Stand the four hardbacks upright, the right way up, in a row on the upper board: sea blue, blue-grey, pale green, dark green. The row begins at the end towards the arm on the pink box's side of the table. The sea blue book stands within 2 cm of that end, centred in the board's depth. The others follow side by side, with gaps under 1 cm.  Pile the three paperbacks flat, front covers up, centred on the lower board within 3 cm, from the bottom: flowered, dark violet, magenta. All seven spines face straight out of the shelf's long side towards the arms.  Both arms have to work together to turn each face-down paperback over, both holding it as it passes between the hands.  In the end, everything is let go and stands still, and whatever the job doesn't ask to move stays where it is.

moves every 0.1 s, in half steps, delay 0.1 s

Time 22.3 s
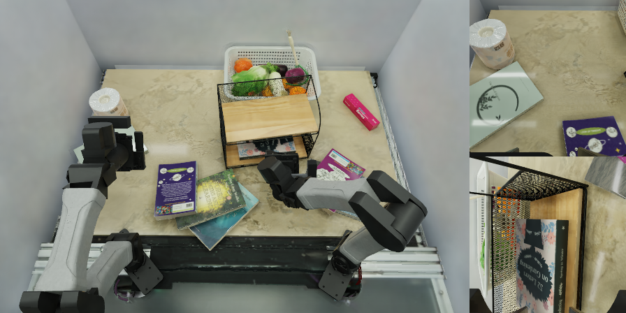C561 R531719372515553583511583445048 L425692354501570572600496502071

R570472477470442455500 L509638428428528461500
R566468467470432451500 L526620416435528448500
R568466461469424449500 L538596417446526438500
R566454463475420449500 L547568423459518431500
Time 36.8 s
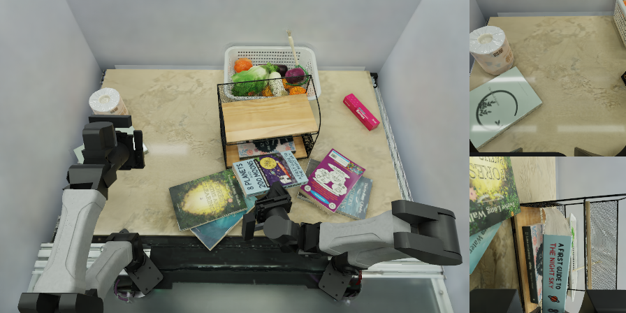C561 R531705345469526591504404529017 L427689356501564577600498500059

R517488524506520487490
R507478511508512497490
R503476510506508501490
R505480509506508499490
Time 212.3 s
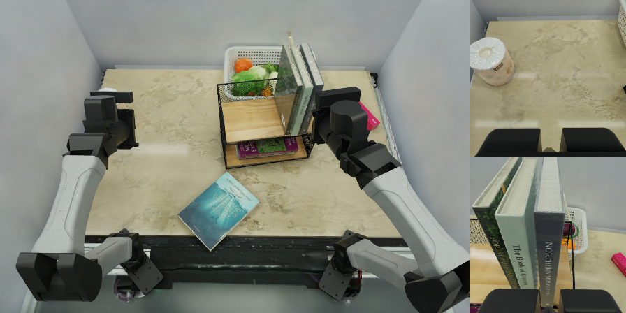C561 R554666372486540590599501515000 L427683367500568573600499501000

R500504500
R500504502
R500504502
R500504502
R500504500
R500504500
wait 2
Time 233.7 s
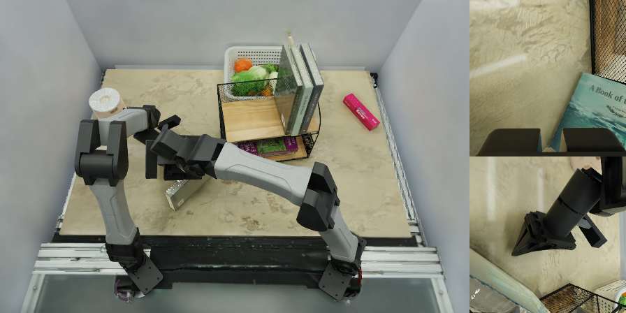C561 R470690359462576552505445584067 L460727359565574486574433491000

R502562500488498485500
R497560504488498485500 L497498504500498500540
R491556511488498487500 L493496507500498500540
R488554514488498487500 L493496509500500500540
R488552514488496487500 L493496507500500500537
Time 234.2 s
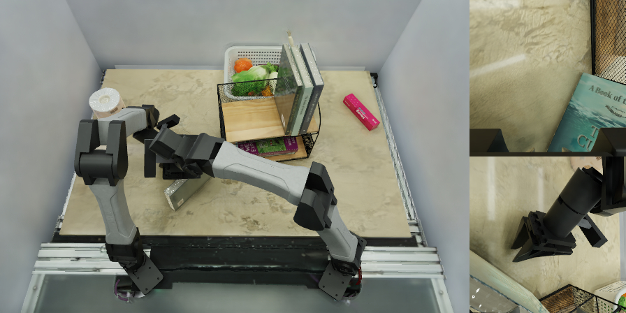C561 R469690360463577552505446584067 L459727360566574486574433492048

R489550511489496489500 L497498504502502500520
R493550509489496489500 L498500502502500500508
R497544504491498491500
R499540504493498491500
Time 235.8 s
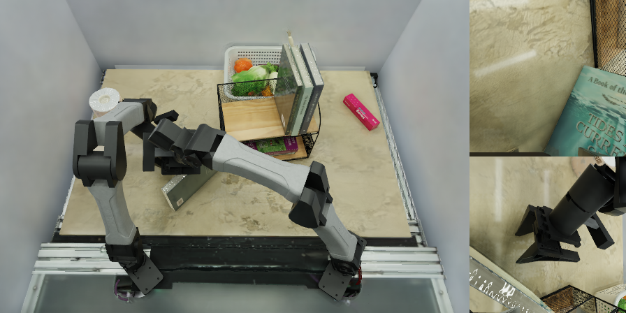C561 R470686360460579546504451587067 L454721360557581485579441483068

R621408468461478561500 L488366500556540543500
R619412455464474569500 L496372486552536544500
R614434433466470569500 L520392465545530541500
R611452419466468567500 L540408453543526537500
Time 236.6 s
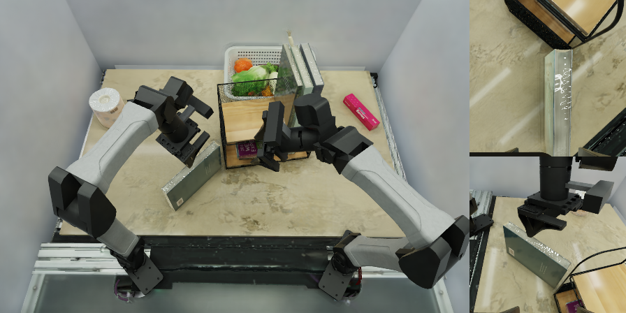C561 R514667349412543520516487598067 L464690352524596513574490434068

R590462396478474565500 L510552487507494511500
R576466404481474559500 L505560493503494508500
R539474426487476538500 L506560497501494504500
R512482448489478522500 L508558497
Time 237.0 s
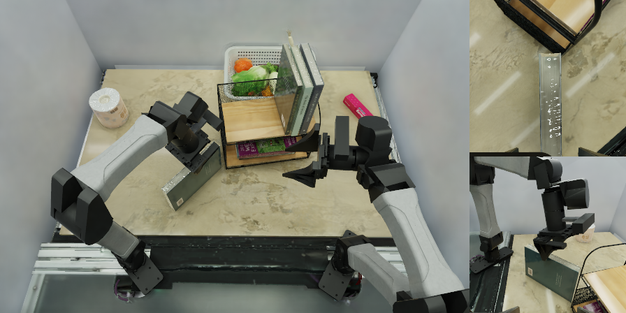C561 R531662336401510514514500599067 L467699352520596520575498434068

R498488468493484511500 L507542491
R500496484495492507500 L504528485494500503500
R503500492 L504518485
R504500498 L506514487
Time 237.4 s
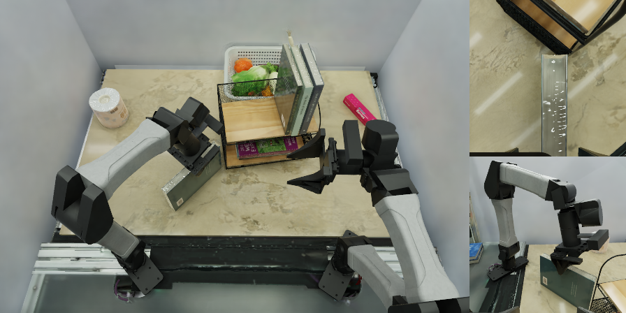C561 R531660333400506507507503600067 L467702352519596520575499434068

L506514487
L506514485
L504512487
L501506494
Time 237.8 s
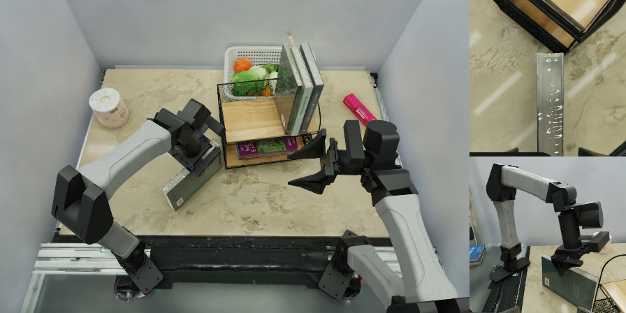C561 R531660332400505506506504600067 L468703351519596519575498434068

hold
hold
hold
R500500500500502500493 L500498500502500500460
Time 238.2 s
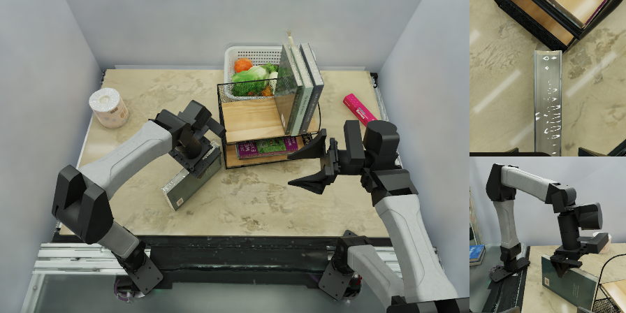C561 R531660332400505506506504600067 L468704351519596519575498434068

R500500500500502500493 L498496502502500502460
L498496502502500502460
L498496502502500500469
L498496500502500500480
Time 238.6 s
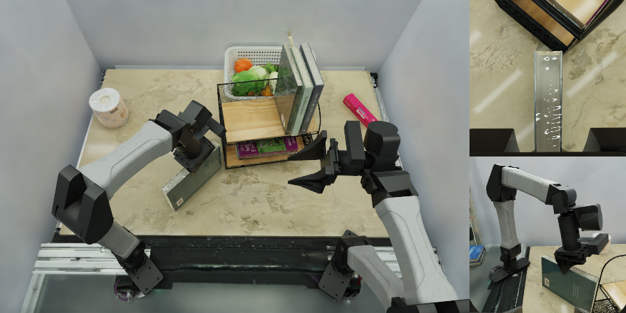C561 R531660332400504506507503600060 L468704351518596519575499434019

L498496500500500500482
L498492500500500500482
L498488500502502500482
L496468497
L493446493
L490424487501504494490
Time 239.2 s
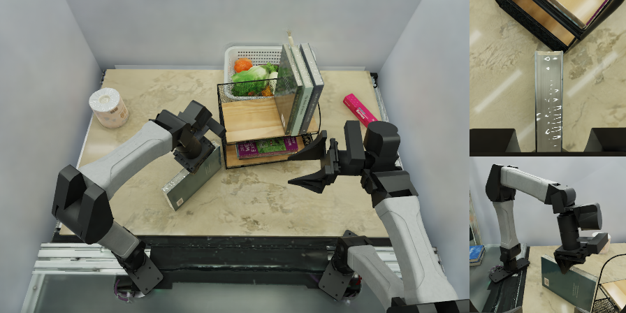C561 R531660332400505507507504600060 L467703350517597518575499434019

L495408489506506485490
L500400484512514466490
L500394472514520452490
L503390461518526437490
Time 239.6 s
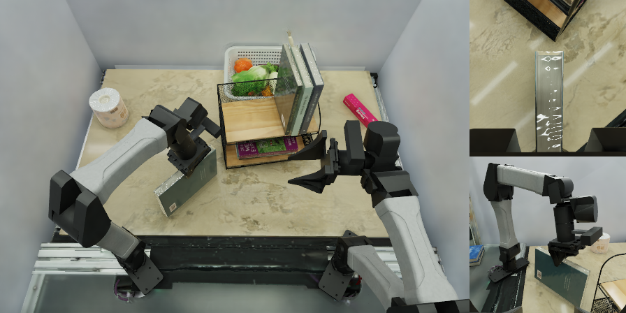C561 R531660332400505507507504600060 L464695344522597513573492433019

L512392454519530431490
L526392454525536424490
L539394457528538422490
L556390469536544419490
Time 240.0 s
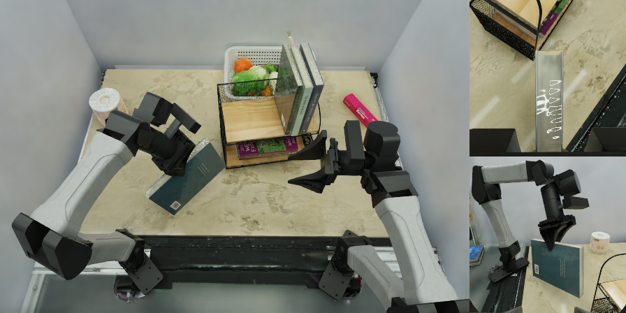C561 R531660332400505507507504600060 L465681339553583519561478424019

L572384481544548416490
L582392481546554420490
L586402477545560424490
L582422463540562432490
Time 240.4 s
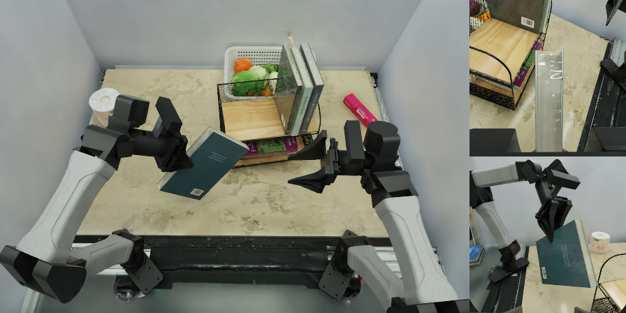C561 R531660332400505507507504600060 L475671342580556522540479411019

L575436454535564441490
L563452442532564450490
L560458434530564454490
L539460439522548467490
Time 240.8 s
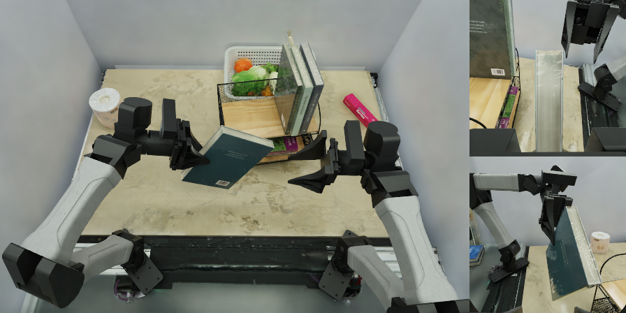C561 R531660332400505507507504600060 L488667342596527506508491401019

L517460447513534478490
L505456461512522484490
L502456471514516486490
L501458476515514488490
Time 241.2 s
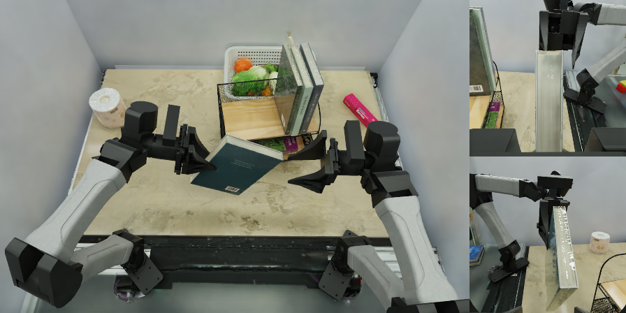C561 R531660332400505507507504600060 L490667338597523497499490400019

L501458476515514488490
L501462480513512488490
L500468486509508491490
L501478494505504495490
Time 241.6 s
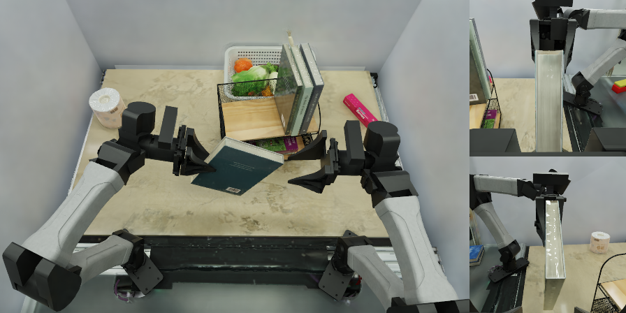C561 R531660332400505507507504600060 L491663336598518493494495400019

L500488500
L501490504
L501492504
L501492504
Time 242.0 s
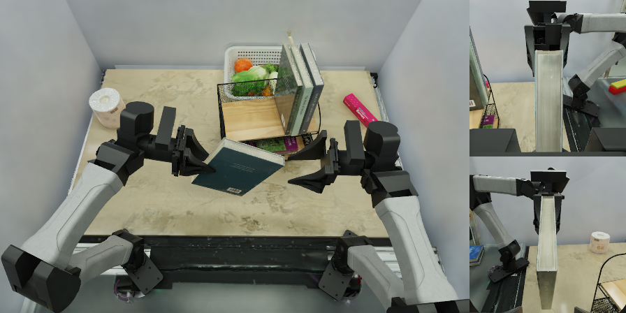C561 R531660332400505507507504600060 L491663335598517492493496400019

L501496504
hold
L500502502
L500504502
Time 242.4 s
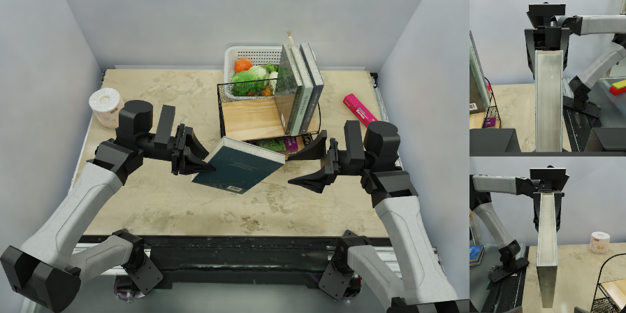C561 R531660332400505507507504600060 L491661335598517492493497400019

L498504502
L500504502
hold
hold
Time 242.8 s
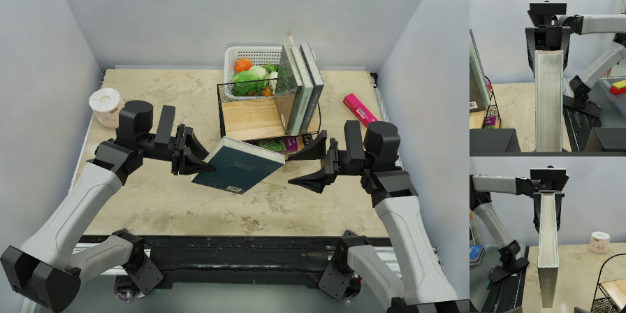C561 R531660332400505507507504600060 L491662335598518493493497400019

hold
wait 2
R476500503
R452502506502498498500
R442506503492500497500
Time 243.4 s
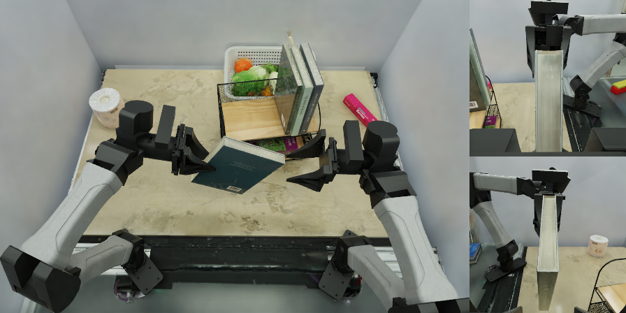C561 R529659333400504506506498600060 L491662335598518493494497400019

R443512509486506498500
R448516517486510498500
R452518516483512496500
R470514516485512496500
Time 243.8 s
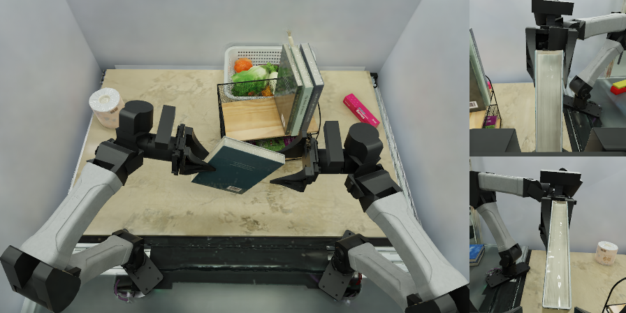C561 R519659332400504502502498600060 L491662335598518493494497400019

R486510516490510497500
R496506513494508499500
R497506508496504499500
R497508504
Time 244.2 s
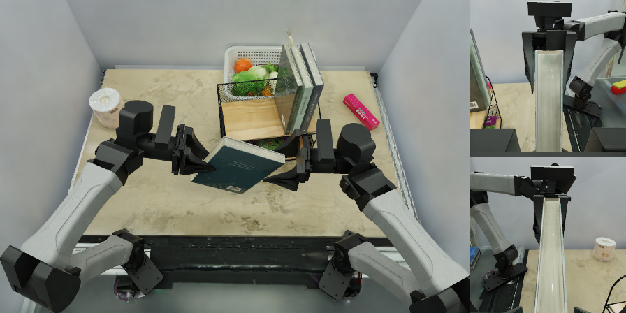C561 R517660333400505506506501600060 L491662335598518493493497400019

R496508502
R496506502
R498504502
hold
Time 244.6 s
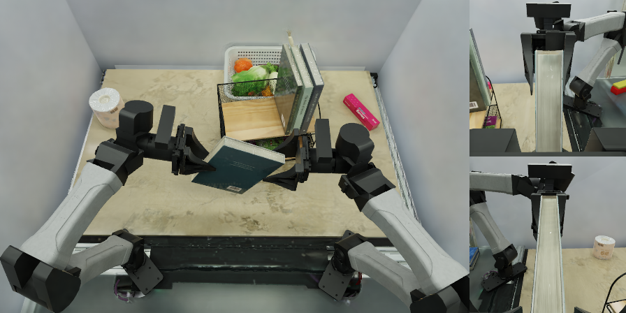C561 R516661334400506506506502600060 L491662335598518493494497400019

hold
R500500498500500500460
R500500498500500500460
R500500498500500500460
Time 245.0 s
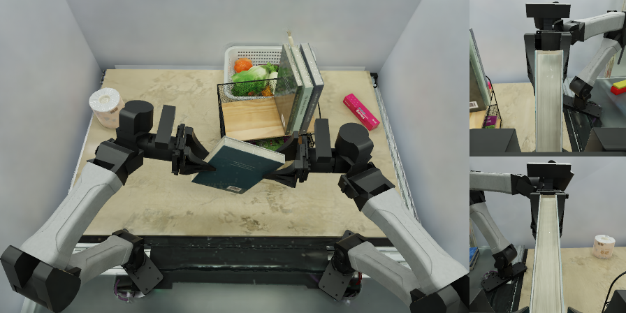C561 R516661334400506506506503600023 L491662336598518493494497400019

R500500500500500500477
R502498502502502500481
R502498502502502500481
R500498502502502500481
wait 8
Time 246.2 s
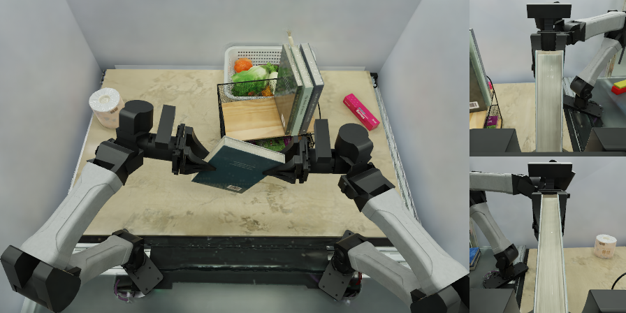C561 R516661333400506506506503600019 L491662336598518493494497400019

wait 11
L478500501500500500540
L458496501498500500540
L429498511499496506536
R502494500 L414500533511490511515
R510486501498504498490 L417530563519478526500
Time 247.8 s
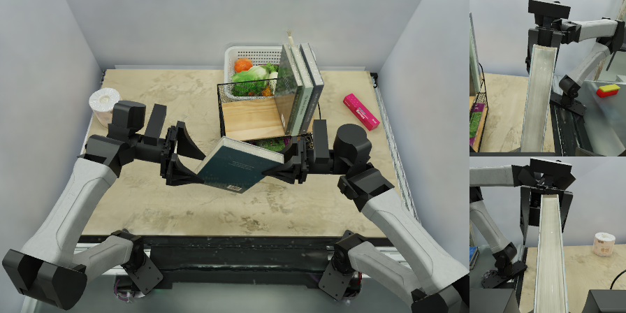C561 R516662334400507507507503600019 L483662331598519490494478403062

R519478506495514495490 L424560584528470545500
R539458505490530487490 L419584591516454562500
R553422507494544485490 L406598587495438573500
R570396509502556484490 L394598588483422573500
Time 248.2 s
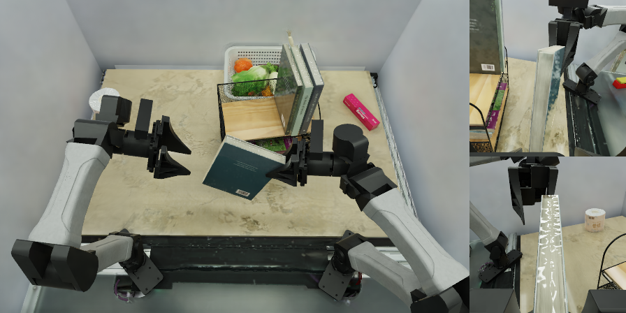C561 R522668335406525522526518595019 L472667342593535507514484402060

R578390510506560483490 L383596581475410570500
R586406509502564484490 L374588574474400562500
R588422511498568486490 L368582569473394556500
R590430511497572490490 L363568566478388547500
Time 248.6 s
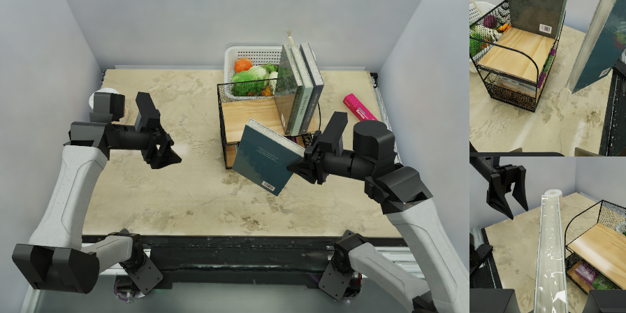C561 R534660337421540546555513583019 L461675352577555532548484414060

R592430510499574494490 L361558562481384541500
R588428511504572498490 L360546554486382534500
R584428513506570501490 L359538548491382527500
R577432516508564503490 L362530540497388523500
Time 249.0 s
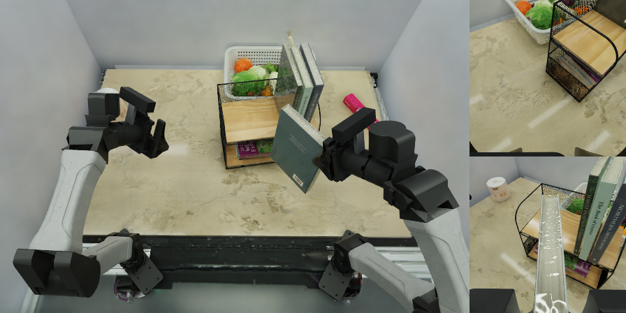C561 R551656339450551570583507555019 L447679362546566559584488447060

R569438519509560505490 L367522531500392518500
R564446524510556503490 L391522516498416516500
R562450528510554503490 L414522505498438514500
R543456519511538505490 L433522498496458515500
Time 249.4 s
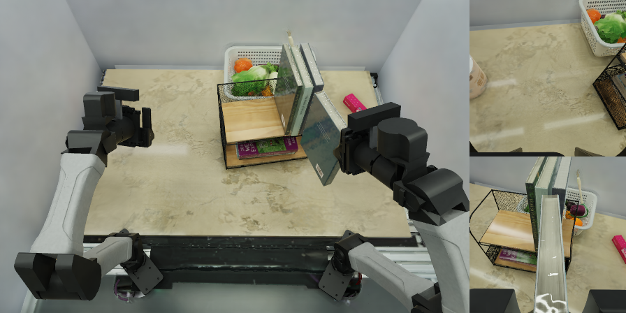C561 R563652342476552582596500528019 L435679367517566573599491485060

R523460509509522509490 L445520497496470515500
R506464499509510511490 L451520496496476515500
R498464496510504513490 L453520496496480517500
R493464495510502513490 L455520496496482515500
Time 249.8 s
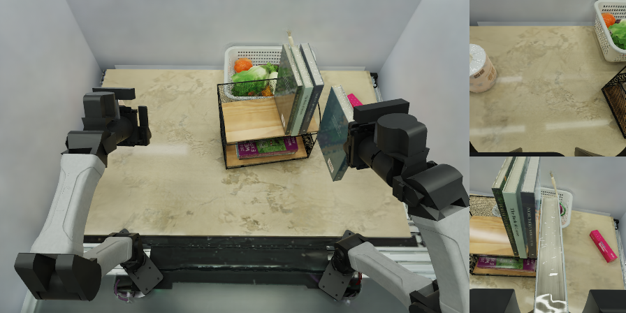C561 R568651344488552585599497516019 L433679368512566574599491493060

R491466495510500513490 L457520495496484515500
R491470495507500511490 L463516495496486515500
R492484497505498507490 L473510495498490512500
R494490497503498506490 L480504499499494510500
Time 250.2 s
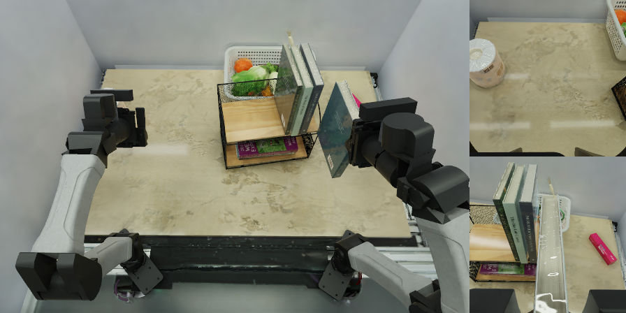C561 R568647344488549587599500514019 L429681367505568573600494498060

R496496497 L488502498501498506500
R496496499 L494500499
R496498499
R496498499
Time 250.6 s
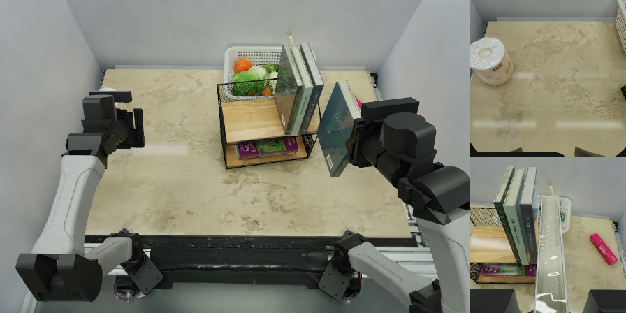C561 R568647344488548587599501514019 L427682367501568573600497501060

R496498499
hold
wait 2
R497502504
R493504505
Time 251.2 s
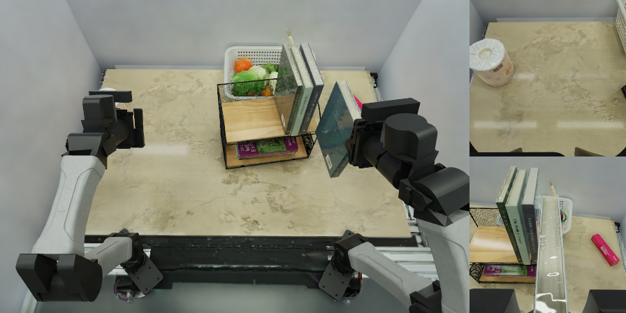C561 R567647344487548587599502514019 L427682367501568573600498500060

R489506509
R492510513
R496514519
R501518522496506497490
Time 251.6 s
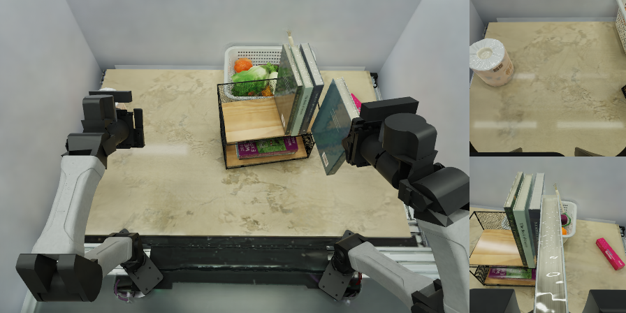C561 R565645345484546587599503517019 L427682367501568573600498500060

R501522522493504495490
R501524522493504495490
R501524522493504495490
R503524522493504495490
